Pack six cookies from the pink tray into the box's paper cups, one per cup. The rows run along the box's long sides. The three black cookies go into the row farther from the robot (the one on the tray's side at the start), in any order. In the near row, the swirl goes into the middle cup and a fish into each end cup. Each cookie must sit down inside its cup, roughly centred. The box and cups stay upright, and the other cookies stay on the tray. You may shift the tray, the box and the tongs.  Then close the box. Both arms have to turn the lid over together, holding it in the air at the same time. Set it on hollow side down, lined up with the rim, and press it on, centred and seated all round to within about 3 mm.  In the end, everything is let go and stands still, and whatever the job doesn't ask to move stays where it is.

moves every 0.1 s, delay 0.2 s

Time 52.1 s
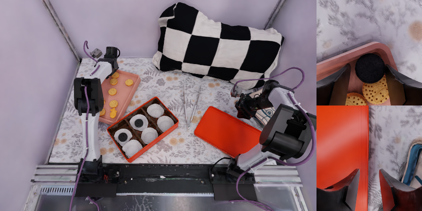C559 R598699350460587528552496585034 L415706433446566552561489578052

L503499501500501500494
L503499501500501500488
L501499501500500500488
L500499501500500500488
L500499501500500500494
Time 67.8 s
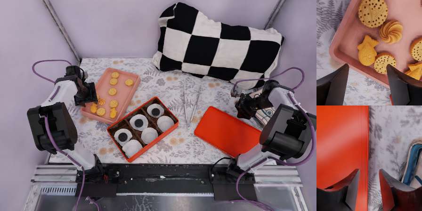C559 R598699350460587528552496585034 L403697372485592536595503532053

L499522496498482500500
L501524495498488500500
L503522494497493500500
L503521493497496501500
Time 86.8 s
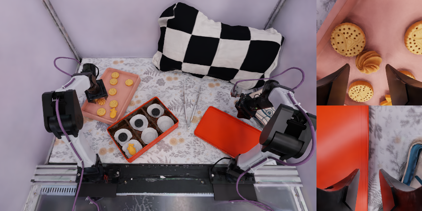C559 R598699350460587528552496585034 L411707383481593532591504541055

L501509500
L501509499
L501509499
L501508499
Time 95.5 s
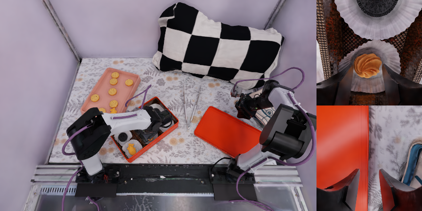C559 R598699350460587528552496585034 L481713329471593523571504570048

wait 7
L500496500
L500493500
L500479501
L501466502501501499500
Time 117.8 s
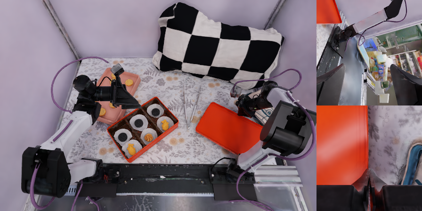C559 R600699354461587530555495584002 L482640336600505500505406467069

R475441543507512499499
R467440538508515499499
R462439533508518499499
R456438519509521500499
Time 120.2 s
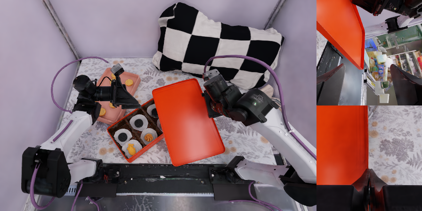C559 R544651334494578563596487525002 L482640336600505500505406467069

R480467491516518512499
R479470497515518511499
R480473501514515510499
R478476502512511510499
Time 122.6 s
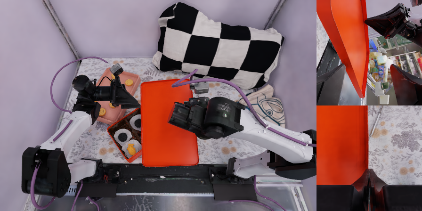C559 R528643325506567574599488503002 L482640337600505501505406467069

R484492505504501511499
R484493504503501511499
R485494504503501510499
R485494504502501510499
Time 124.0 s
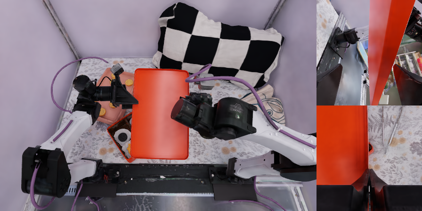C559 R522635327493561579600509501002 L482640337600505501505406467083

R524515496495499487498
R524516495495499486498
R524516495495499486498
R522514495495499487498
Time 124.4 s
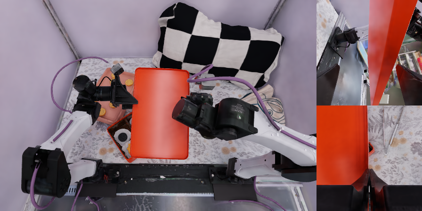C559 R523635327493561579600510501002 L482640336600505501505406467088

R519511495495499489498
R514507495496499492498
R510505495497499494498
R505503496498499497498
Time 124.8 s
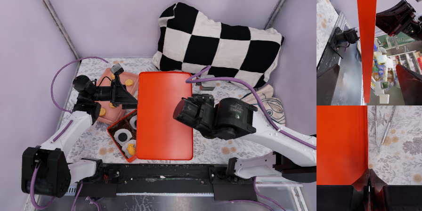C559 R526638327498563578600502501002 L482640336600505501505406467088

R502502498
hold
hold
R498499501
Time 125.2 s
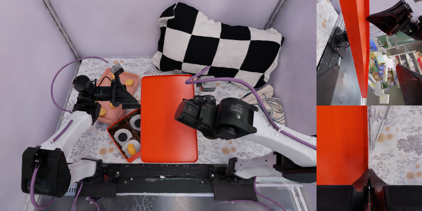C559 R529640326500565576600497502002 L482640336600505501505406467088

R498499501
R498499501
R498499501
R498499501
R498499501
R498499501
R498499501
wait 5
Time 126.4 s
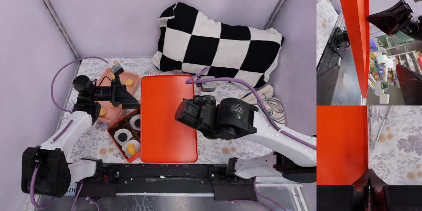C559 R528640326500565576600498502002 L482640336600505501505406467088

hold
R496499500
R492499499500499502498
R489498499
R487497500500499503498 L500500500500500500494
R486497500500499503498 L500500500500500500494
R485497499500499504498 L500500500500500500488
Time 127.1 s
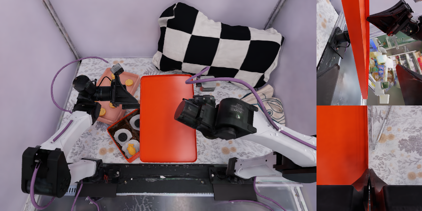C559 R528640326499565576600499502002 L482640336600505501505406467087

R486497498500499504498 L500500500500500500488
R488497498500499504498 L500500500500500500488
R490498498500500503498 L500500500500500500490
R492498498 L500500500500500500494
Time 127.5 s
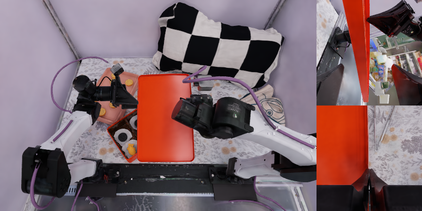C559 R525639326498565576600500503002 L482640336600505501505406467070

R493498498
R494498498
R495498498
R496499498
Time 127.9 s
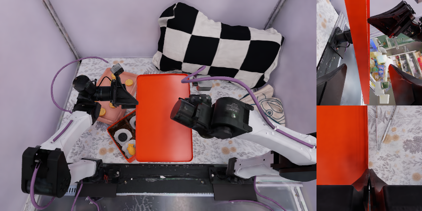C559 R524639326497565576600501503002 L482640336600505501505406467065

R498500499
hold
hold
hold
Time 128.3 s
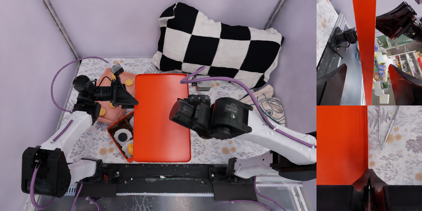C559 R523638326496565576600503503002 L482640336600505501505406467065

hold
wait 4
L500500500500500500460
L500500500500500500460
L500500500500500500460
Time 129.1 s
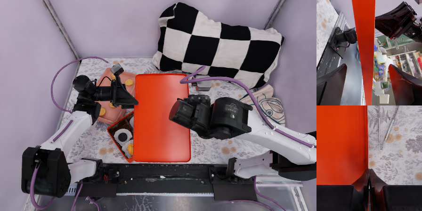C559 R523639326496565576600503503002 L482640336600505501505406467053

L500500500500500500474
L500500500500500500478
L500500500500500500485
L500500500500500500485
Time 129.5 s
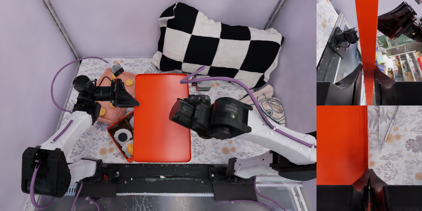C559 R523638326496565576600503503002 L482640336600505501505406467015

L500500500500500500485
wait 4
R501500500500500500540
R501500500500500500540
R501500500500500500540
R501501500500500500513
R501500500500500500509
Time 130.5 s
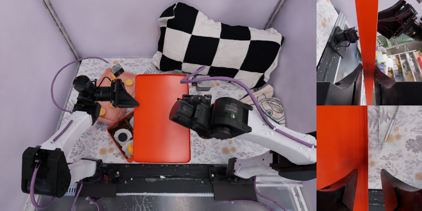C559 R523638326496565576600503503043 L482640336600505500505406467015

hold
hold
hold
hold
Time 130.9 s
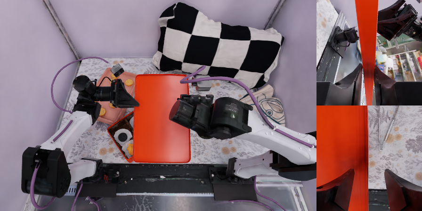C559 R523638326496565576600503503051 L482640336600505500505406467015

R501499500499498502500
R501498500498497504500
R501496500496493510500
R501497500493490514500
R500499500491487517500
R495499500490485520500
R489502499489483522500
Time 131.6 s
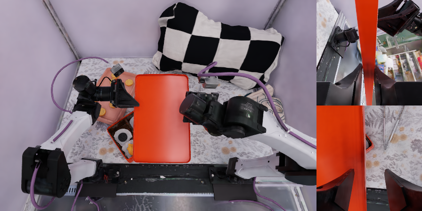C559 R526635327485565574599516506051 L482640336600505500505406467015

R484503499488482523500
R481503498488482524500
R479501498488481525500
R478500497489480527500
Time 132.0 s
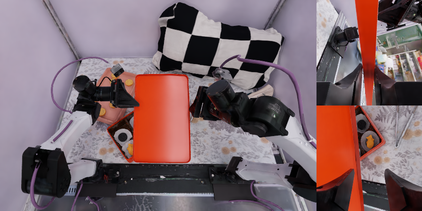C559 R529634328469567568593535509051 L482640336600505500505406467015

R478498497490480528500
R478497496491480529500
R478494495492479530500
R479493496494479530500
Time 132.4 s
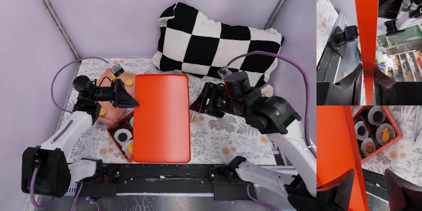C559 R530635330447563556581558510051 L482640336600505500505406467015

R480491496495478531500
R480490496497478531500
R482488496499478531500
R483487496501477531500
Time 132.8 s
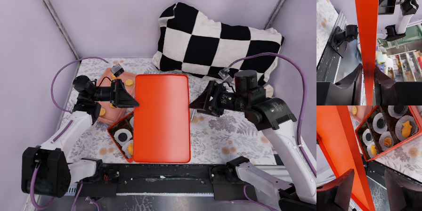C559 R529636332427552545562577511051 L482640336600505500505406467015

R485485496502477531500
R486485496504476530500
R487486497505475528500
R489488497507475525500
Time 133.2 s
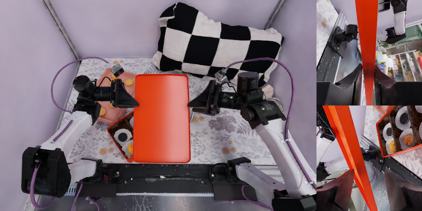C559 R527636333411532533539591517051 L482640336600505500505406467015

R492488497510475522500
R494488496513476518500
R496489495515476514500
R498491494514479510500
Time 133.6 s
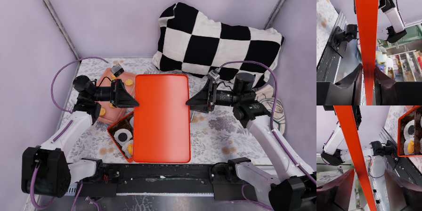C559 R525636335403513520518595524051 L482640336600505500505406467015

R500494492512482507500
R501498490508487504500
R502500490505490502500
R502503491502493501500
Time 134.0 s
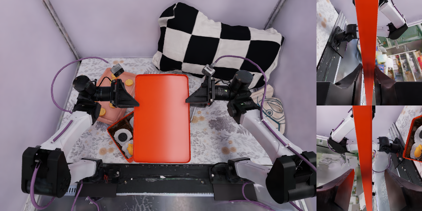C559 R524633336400501505503593537051 L482640336600505500505406467015

R502505493500494500500
R502507495499495499500
R501507496498496499500
R501506498
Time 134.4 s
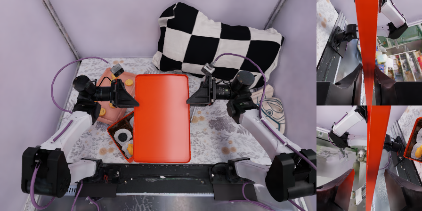C559 R525632334400500502501591541051 L482640336600505500505406467015

R501504499
R501503500
R500502501
R500501502
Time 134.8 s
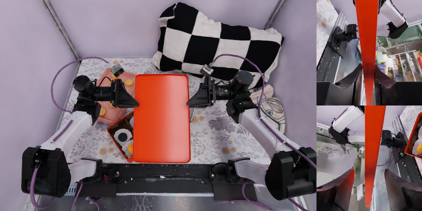C559 R525633333400501498500592540051 L482640336600505500505406467015

hold
hold
hold
hold
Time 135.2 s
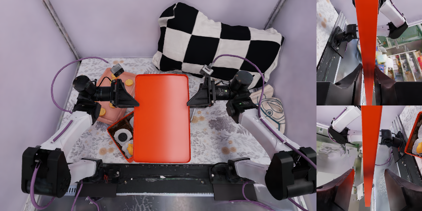C559 R525633333400501498500592539051 L482640336600505500505406467015

hold
R500499500500501500460
R500499500500500500460
R500499500500500500460
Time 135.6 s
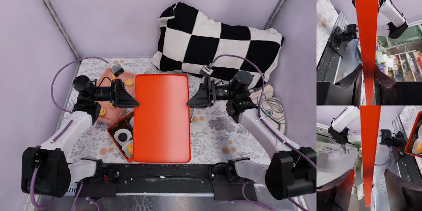C559 R525633333400501498500592539041 L482640336600505500505406467015

R500499500501500500485
R500499500501500500485
R500499500501500500485
hold
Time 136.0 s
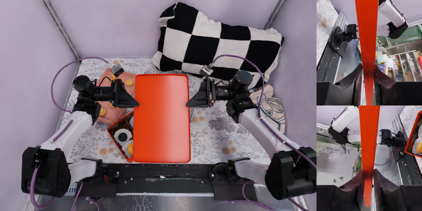C559 R525634333400501498500592539016 L482640336600505500505406467015

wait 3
R500499500504500500490 L500499500504500500490
R500499500508500500490 L500499500508500500490
R500499500518500500490 L500499500517500500490
R500498500526500501490 L500499500525500500490
R500497499540500501490 L500498500538500500490
R500496499550500501490 L500497499549500500490
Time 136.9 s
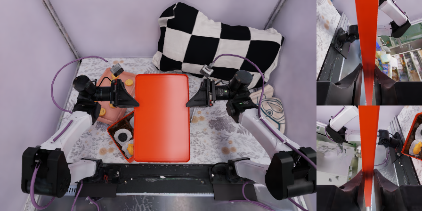C559 R525634333400501498500588548016 L482641337600505501505410457015

R500495498558500501490 L500496499557500500490
R500495499562500501490 L499496499560500500490
R499495500563500500490 L499497500562500500490
R499496501563500500490 L499499501562500501490
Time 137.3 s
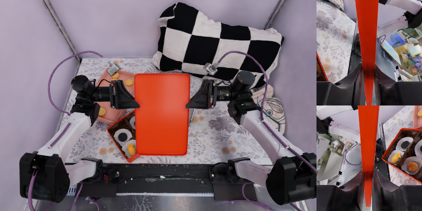C559 R525635331400501499500563577016 L483639337600504502504433426016

R499497500563500500490 L499500501562500501490
R499498501563500500490 L499502501561500501490
R499499500562500500490 L499503501561501501490
R499502500561500500490 L499506501560501501490
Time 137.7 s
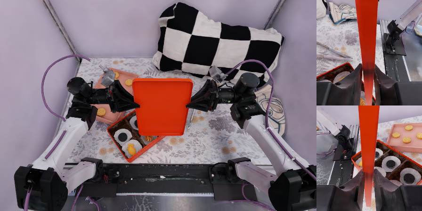C559 R525636330400501501501502600016 L482635337600500505505493400015

R499504500560499500490 L499509501559500501490
R499506500559499499490 L499511501558500501490
R500504500560499499490 L499510502558500501490
R499504499560499499490 L499509502559500501490
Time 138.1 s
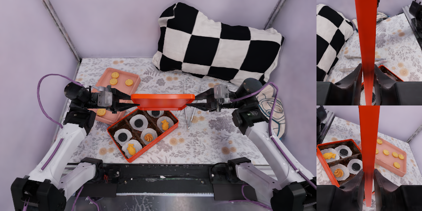C559 R525639330400501502501446584016 L483634336600497504505550413015

R499504499560499500490 L499509502559499501490
R499505499560499500490 L499509502559499501490
R499504499554499500490 L499507502553499501490
R499502498549499500490 L499505502547499501490
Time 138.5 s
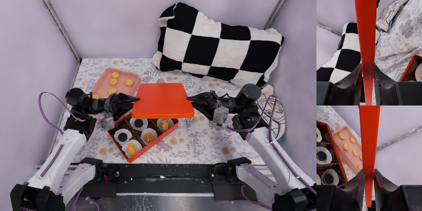C559 R525641332400500503501409542016 L483634334600495501505588453015

R499502498537499500490 L499504502536499500490
R499503497528499500490 L499505502527499500490
R499504497517499500490 L499506501516499500490
R498504497511499500490 L499505501510499500490
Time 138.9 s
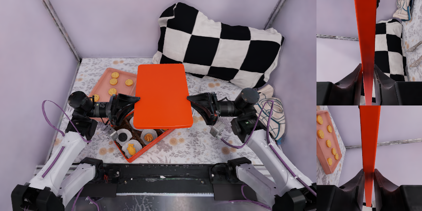C559 R525641334400499503501400504016 L483634333600495499505599491015

R499504497506499500490 L499505502505499500490
R499505497503499500490 L499506502
R499506497 L499507502
R498506496 L499507502
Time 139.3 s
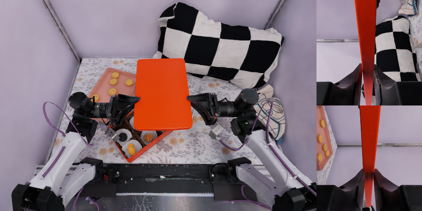C559 R525641335400499503501400495016 L483633333600495498505600500015

R499505497 L499506502
R499503498 L499504502
R499501498 L499502502
L499501502
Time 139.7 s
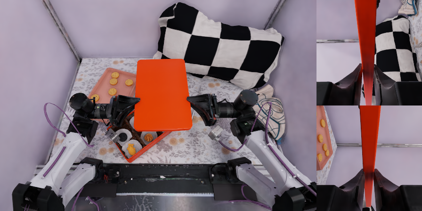C559 R525642335400499503501400494016 L483635333600495498505600500015

L499501502
L499501502
L499501502
L499500502
L499501502
L499501502
L499501502
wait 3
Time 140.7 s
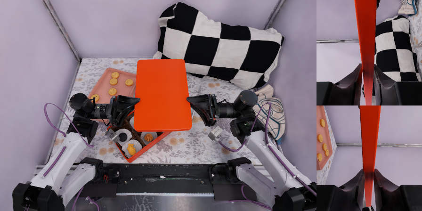C559 R525643334400499503501400494016 L483635333600495498505600501015

L500501501499499500525
L500500501499499500525
L500501501499499500523
R501497501 L502501495499503501500
R501496502 L503502492499504501500
R501496502 L503502492499505501500
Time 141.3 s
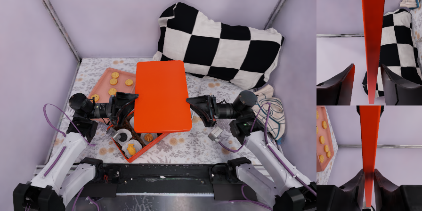C559 R525643334400499502500400495016 L482635336600494504506600501039

R501496502 L503500492500504501500
R501496502 L500500494500502500500
R501496502 L496499496501499500500
R501497502 L489498500501492500500
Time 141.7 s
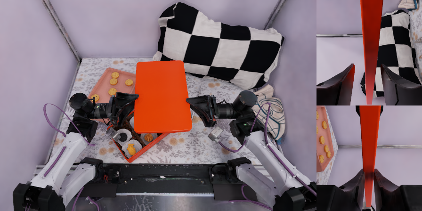C559 R525643334400499502500400495016 L482636335600495503505600499039

R500497501 L484499502500487500500
R499501501501502500490 L479501508496481500500
R498504500 L478503514492477499500
R496512501499505500490 L479502520488476498500
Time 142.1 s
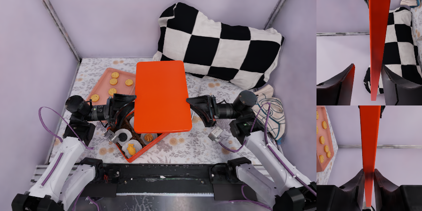C559 R525643334400499501501400494016 L479633333599494509506600501039

R494520502498507500490 L481501524484475496500
R492526502497508499490 L483499525481476495500
R492527504498509499490 L484497526478476493500
R492524506500511499490 L484493523478477492500
